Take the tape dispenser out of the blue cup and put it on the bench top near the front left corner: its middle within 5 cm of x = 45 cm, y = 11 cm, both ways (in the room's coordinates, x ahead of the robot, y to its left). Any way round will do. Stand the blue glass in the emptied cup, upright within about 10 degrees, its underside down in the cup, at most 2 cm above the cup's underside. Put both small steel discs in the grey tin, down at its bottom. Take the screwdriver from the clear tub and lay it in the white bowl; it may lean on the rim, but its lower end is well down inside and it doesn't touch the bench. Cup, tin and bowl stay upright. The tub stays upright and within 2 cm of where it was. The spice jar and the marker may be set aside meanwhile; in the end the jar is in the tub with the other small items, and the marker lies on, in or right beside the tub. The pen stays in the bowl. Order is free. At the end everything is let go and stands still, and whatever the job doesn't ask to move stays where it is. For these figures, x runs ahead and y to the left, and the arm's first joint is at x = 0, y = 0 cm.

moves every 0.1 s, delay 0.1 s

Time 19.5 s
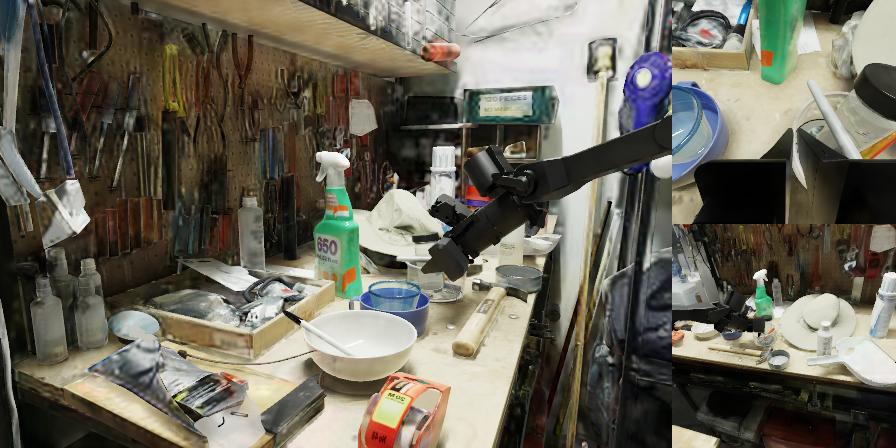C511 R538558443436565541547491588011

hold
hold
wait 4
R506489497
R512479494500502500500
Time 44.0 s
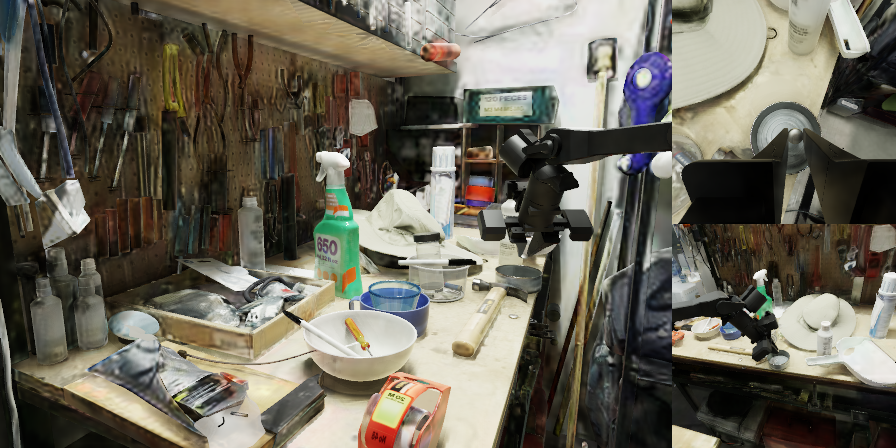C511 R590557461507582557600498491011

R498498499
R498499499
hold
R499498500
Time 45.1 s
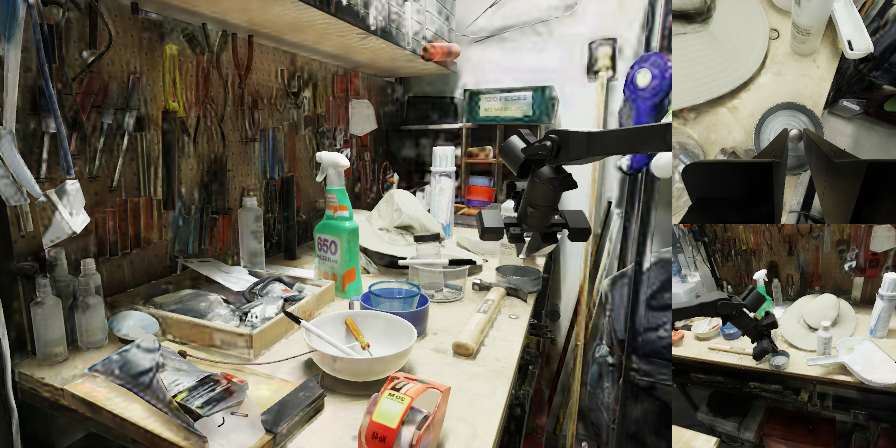C511 R590559462506582557600499491011

R501533514499499500500
R500524511
R501517508
R500508504500500500513
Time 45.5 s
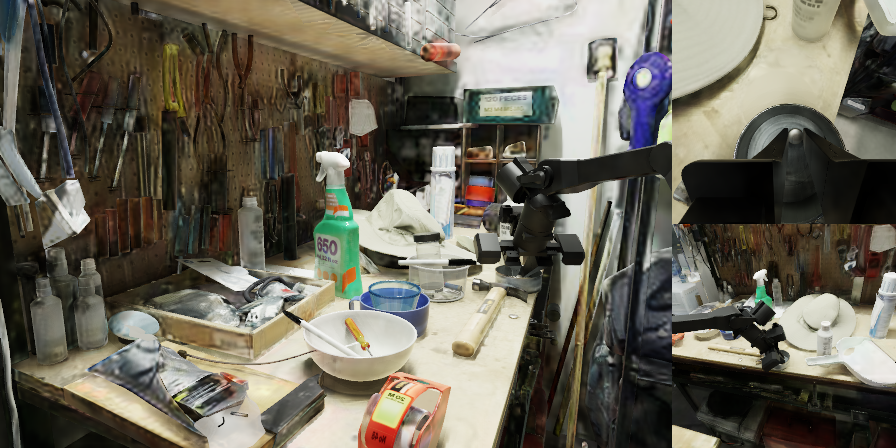C511 R590570467505583556600500491011

R500503502500500499513
R499501500499500499508
hold
hold
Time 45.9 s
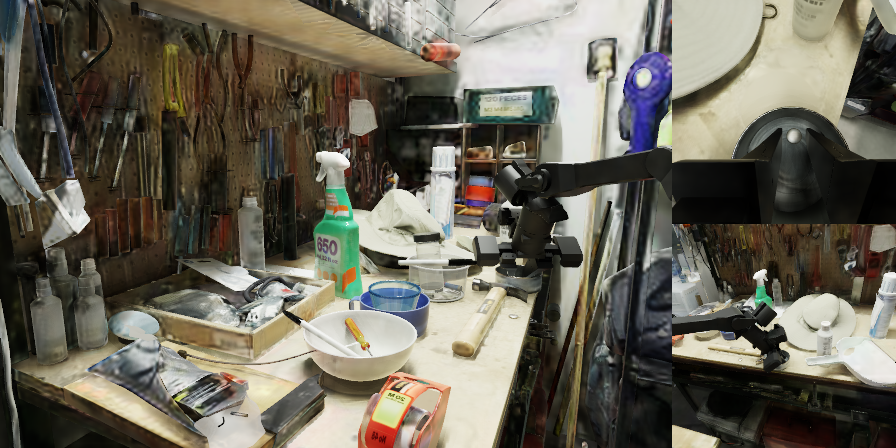C511 R590571467506583556600499491022

hold
hold
hold
R500489495
R499479490
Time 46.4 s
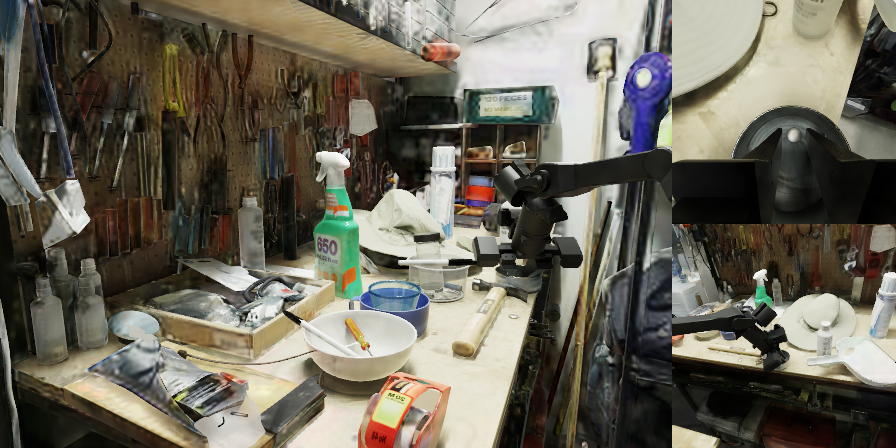C511 R590571467506583556600499491022

R495471478498491498500
R490469467495483495500
R486481461492473492500
R482493460490468490500
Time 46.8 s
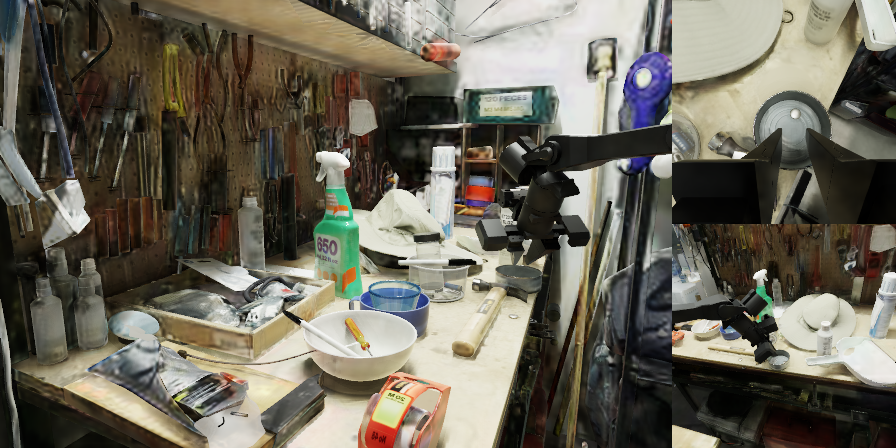C511 R588560458501585553600495507022

R482499460489466489500
R482498460488466490500
R482497459489466490500
R483498460489466490500
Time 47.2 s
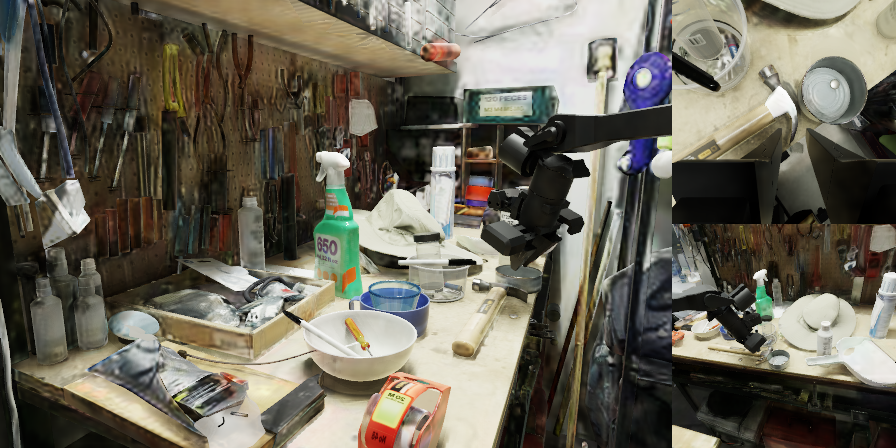C511 R581558442491593536584488553022

R484497463491469490500
R485497466491471491500
R489499476493479494500
R492498483495486496500
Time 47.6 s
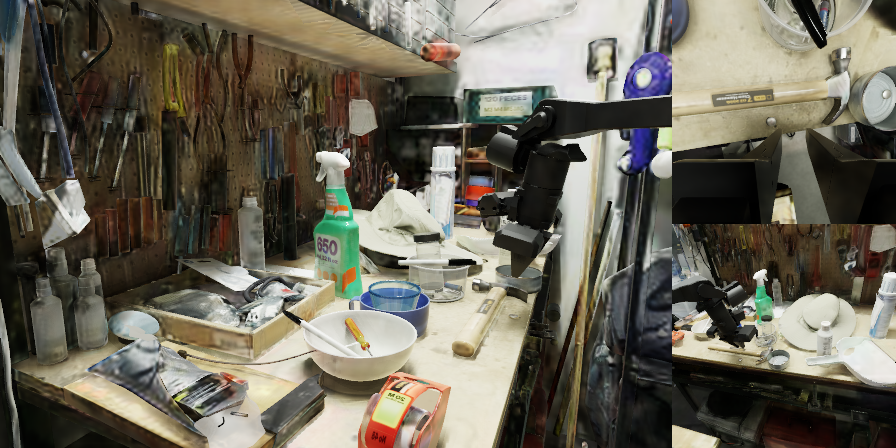C511 R574556429490598519553489584022

R497499492498493498500
R499500497
hold
hold
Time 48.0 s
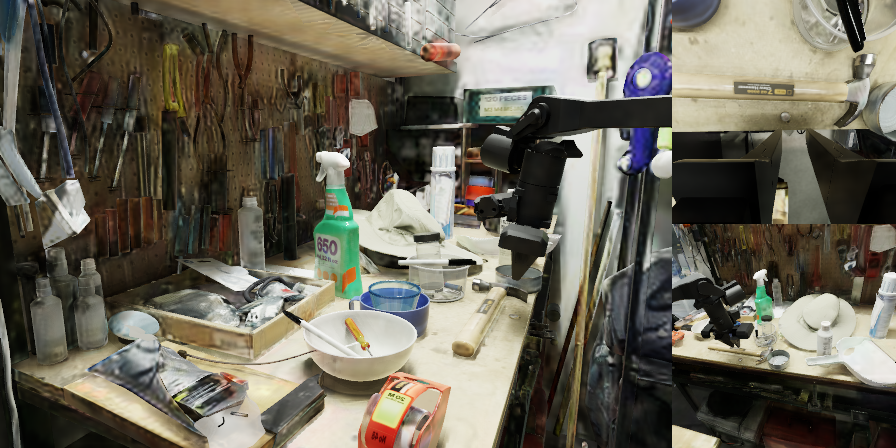C511 R572556426490598515544491589022

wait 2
R500512500497501499500
R500524500494501497500
R499537500491500496500
R499542500491500495500
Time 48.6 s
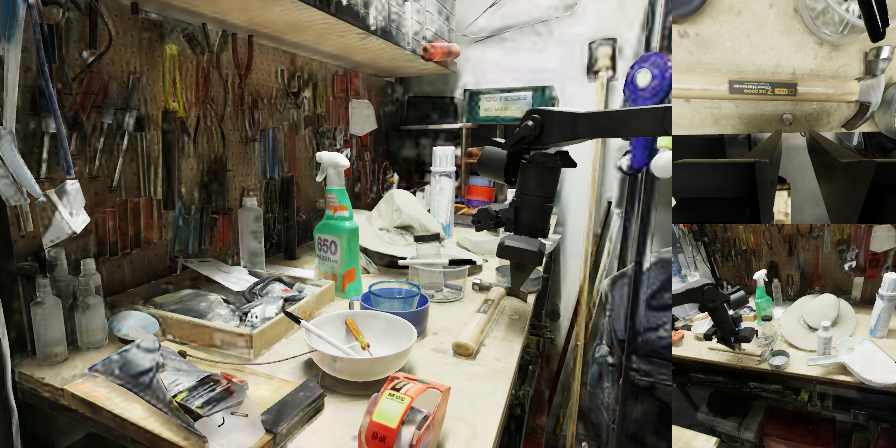C511 R572562426493599510545495589022

R499531500494500497500
R499520500497500498500
R499508501499500500486
R500504500500500500486
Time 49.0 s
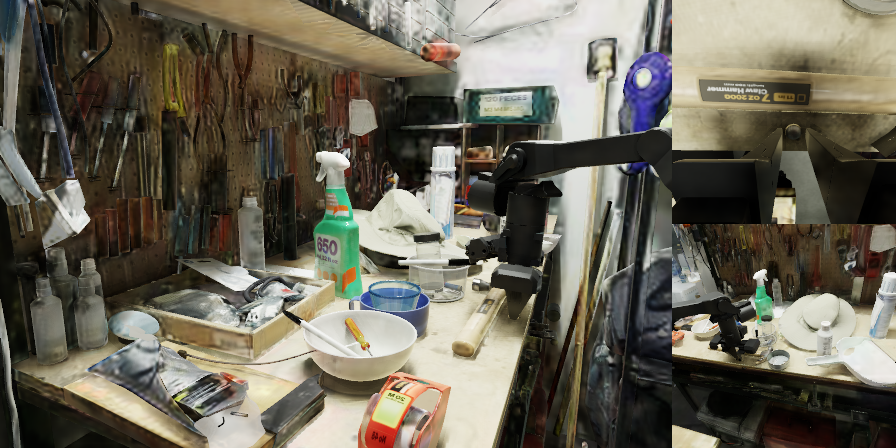C511 R572573425496600502545500590018

R500502500500500499495
R500502500
R500502500
R501502500
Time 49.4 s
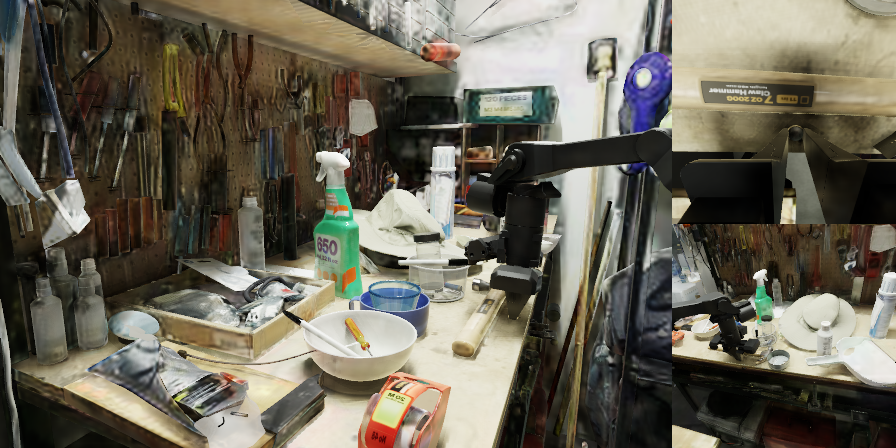C511 R572573425496600502544500590012

R500502500500500500504
R500502500
hold
hold
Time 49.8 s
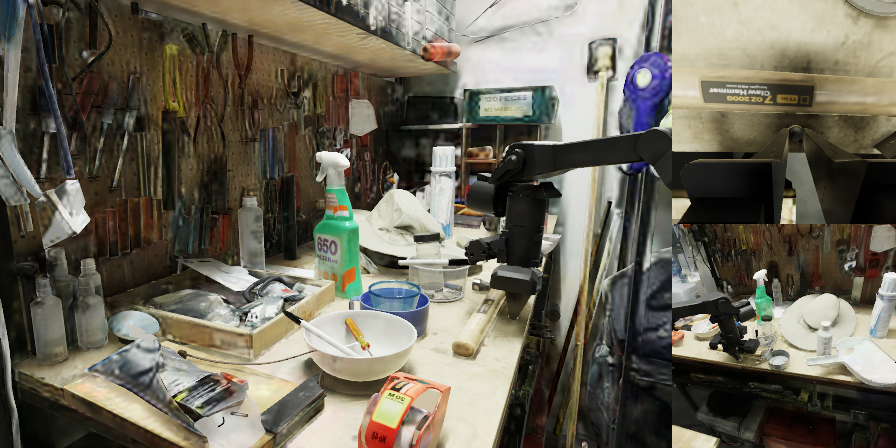C511 R572573425496600503544499590012

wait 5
R501489501502500501500
R501475501505501503500
R509466519511506509500
R516464535514510515500
R524474552515515519500
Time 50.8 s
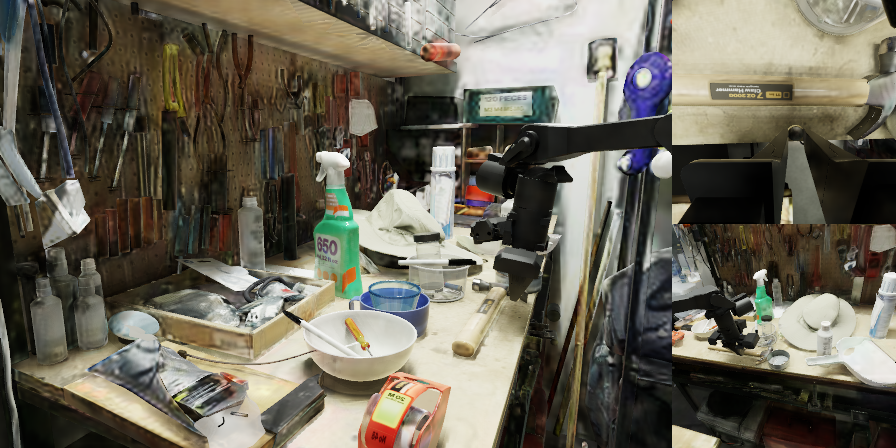C511 R574565430489599512549495587011

R526482558514517521500
R524487557513516520500
R523488553512515519500
R516490539510510514500
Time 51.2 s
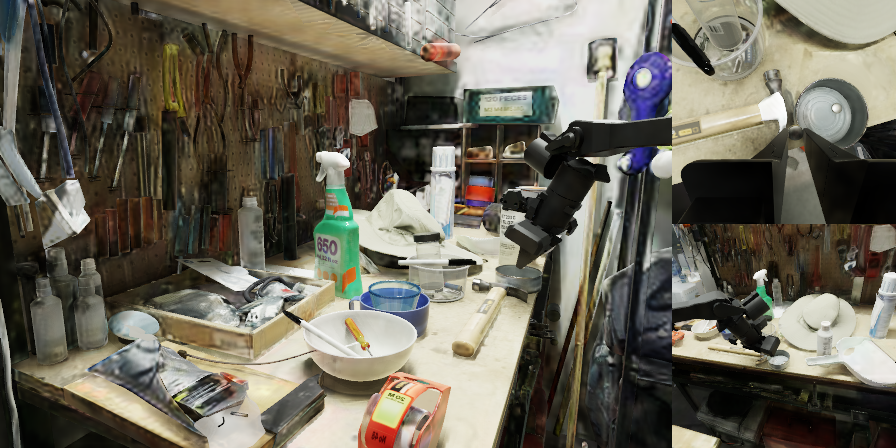C511 R585559453469588536570495571011

R511492526507507510500
R504495512503503504500
R500497503
R499498500
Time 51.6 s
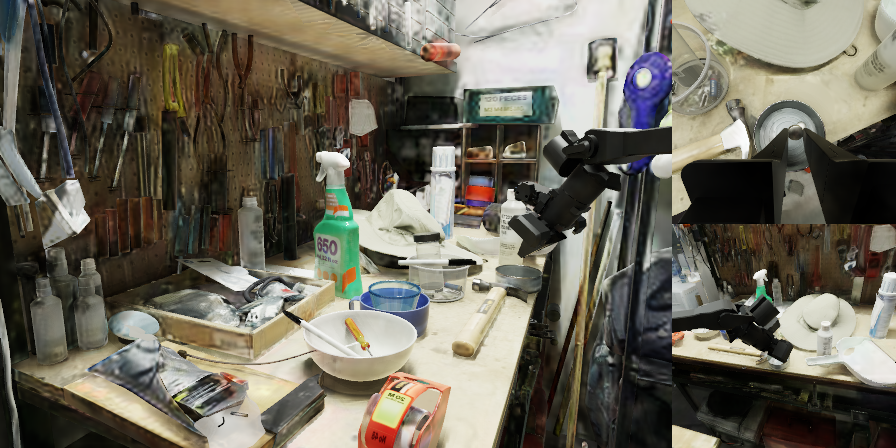C511 R589557462463581545577499564011

hold
R499498500
R499498499
hold
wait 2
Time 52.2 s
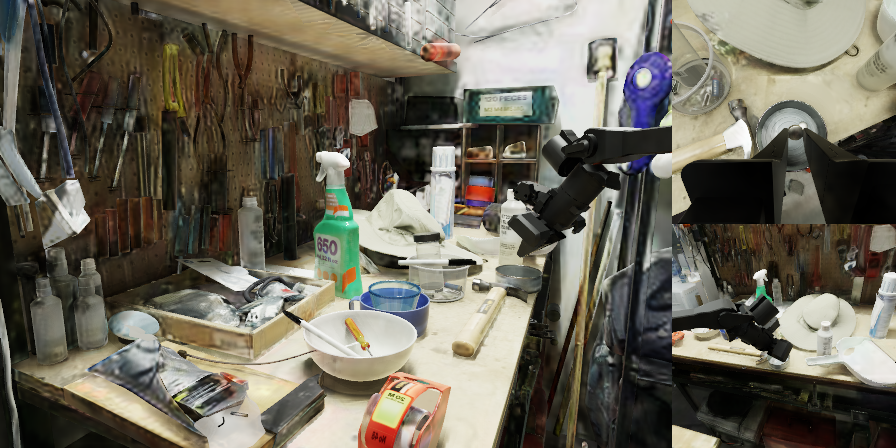C511 R589557462463581545577499564011

hold
R496510504
R492520508
R490528510
R490530511
R492522509
